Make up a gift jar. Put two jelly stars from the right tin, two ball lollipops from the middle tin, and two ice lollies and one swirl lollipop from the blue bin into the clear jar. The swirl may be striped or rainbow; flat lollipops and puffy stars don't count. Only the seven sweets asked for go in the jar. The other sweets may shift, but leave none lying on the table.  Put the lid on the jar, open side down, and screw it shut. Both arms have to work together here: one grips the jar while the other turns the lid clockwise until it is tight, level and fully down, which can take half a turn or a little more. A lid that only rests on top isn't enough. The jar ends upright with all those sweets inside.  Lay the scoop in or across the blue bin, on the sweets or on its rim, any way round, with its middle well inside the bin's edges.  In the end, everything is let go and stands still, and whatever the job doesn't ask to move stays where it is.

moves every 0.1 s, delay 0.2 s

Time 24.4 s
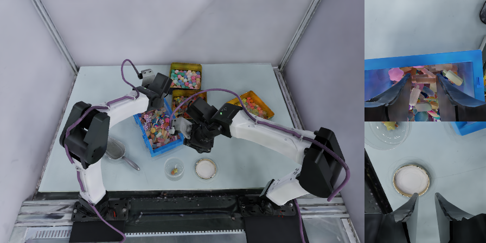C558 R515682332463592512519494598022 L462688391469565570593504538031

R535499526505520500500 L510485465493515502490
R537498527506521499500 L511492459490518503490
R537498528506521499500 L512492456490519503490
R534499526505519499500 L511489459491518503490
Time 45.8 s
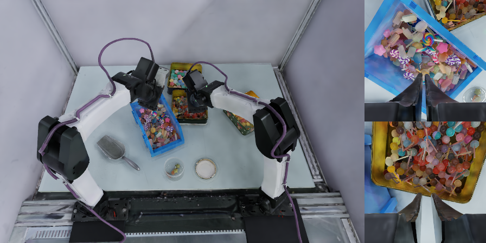C558 R507690383487584553598505517012 L471674374522584550590501457001

R509496518504508498500
R509495517504507498500
R508493515504506498500
R508491513504506498500
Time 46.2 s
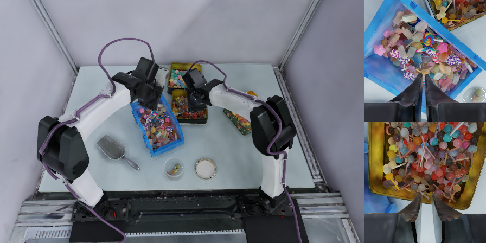C558 R508692385489584553599504514012 L471674374522584550590502457001

R507490512504506499500
R507490512504505499500
R507491512504505499500
R507492510504505499500
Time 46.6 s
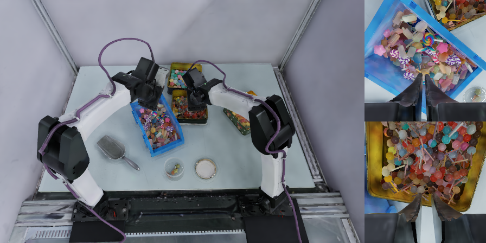C558 R508692386490585552599504513012 L471674374522584550590502457001

R505495507503504499500
R502498502
hold
hold
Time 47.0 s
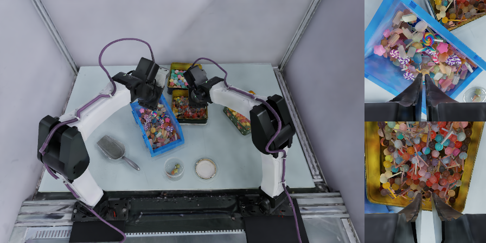C558 R510690389493583555600503509012 L471674374522584550590502457001

hold
R498499500
R498499500
R498499500
R498499500
R498499500
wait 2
R496499500498502502510 L500500489499501500499
R494499500496504503510 L499500478498501501499
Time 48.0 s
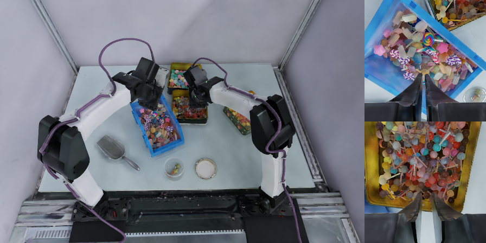C558 R510690389494583556600502508012 L471674374522584550590502457002

R491500500492508505508 L497500463497501502499
R491505497489510506500 L496499451496501502499
R492509493486511507500 L496495448496501502499
R492511490484511507500 L499493448497500501499
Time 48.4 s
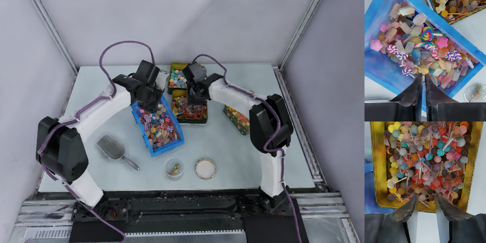C558 R508688391493582557600505505022 L471675371521585548590502457002

R492510489484512507500 L501497448496499502499
R492509491484513508500 L502501447495498503499
R494509490483513508500 L508502448494498503499
R494509490483514508500 L512502451494497503499
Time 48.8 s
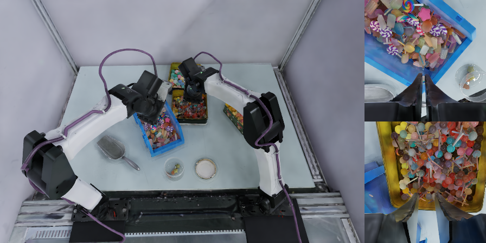C558 R503687392492587549599513493022 L472673355522587545588502453002

R495509490483514508500 L514503453494497503499
R494509489482514508500 L517506454494496504499
R494508489482514508500 L518507457495496504499
R494508490482514508500 L519508462495495504499
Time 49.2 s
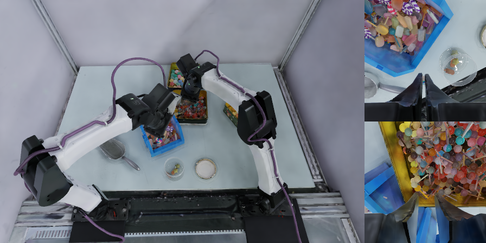C558 R500687393491591540596519479022 L479673341521589540587502450002

R493508489481515508500 L519517468496495503499
R492508488480516509500 L518523474497494503499
R494508488482513507500 L512520482499494502499
R495509487481514507500 L509523486500495501499
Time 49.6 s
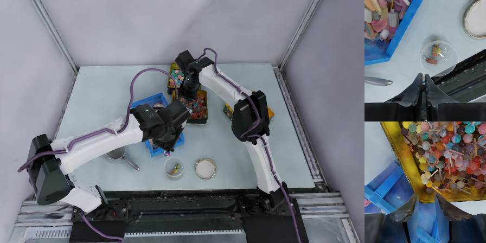C558 R496687394488594531591524465022 L487676329519592535586502449002

R495509487481514507500 L506524491501495500499
R496508489482513507500 L505524493501496500499
R495510488482513507500 L505517496501497500499
R494511488482512507500 L503511498501497500499
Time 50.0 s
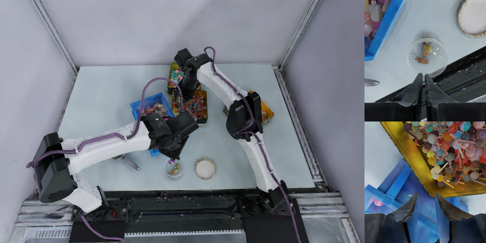C558 R492687394484596522583526451022 L490682325517592534587502451002

R495510488484509505500 L501506500502497500499
R496512489487506503500 L499505499
R498513489490503501500 L499505498
R499513489491501500500 L498505498
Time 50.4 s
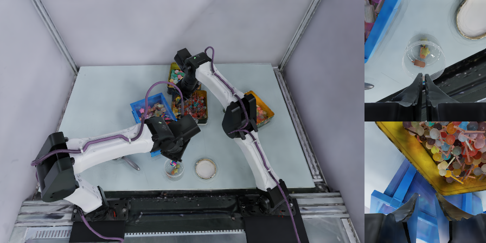C558 R490688394480597515577525441022 L491684325517592535588502452002

R498512490493500500500 L498505498
R496513491493500500500 L498503499
R497513489493499500500
R498512490493500500500
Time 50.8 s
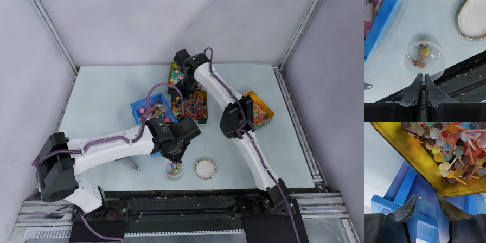C558 R489690394479597513575524439022 L491685324516592536588503453002

R500510489493500500500
R500508489494500500500
R500507490494499500500
R500507490494499500500
